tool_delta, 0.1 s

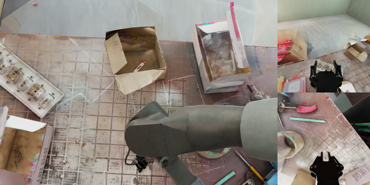R 27 915 145, 0 100 0, -78 0 -63, 20. L -326 736 351, 30 56 77, 94 -2 -35, 70. Camera 949, 0 95 31, 100 0 0

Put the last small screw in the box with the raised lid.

R499500502500500519501
